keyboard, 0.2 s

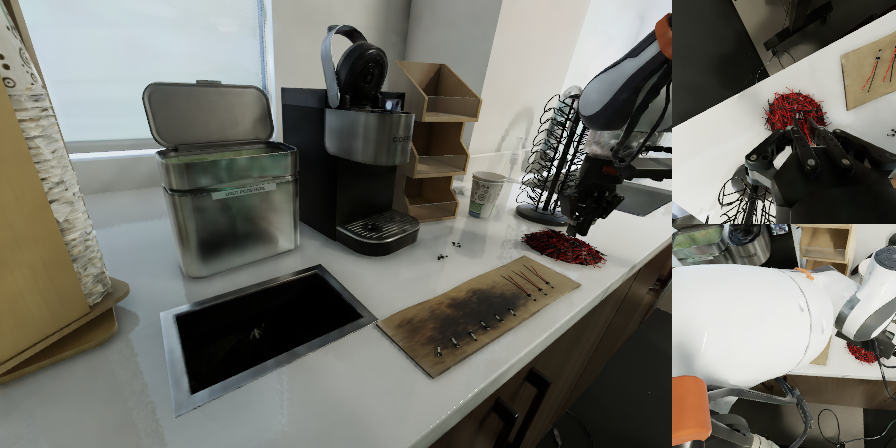R 552 267 593, 0 100 0, -99 0 -11, 23. Camera 331, 2 42 91, 100 -4 0

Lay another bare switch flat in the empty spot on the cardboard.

> a35 w3 q5 z16
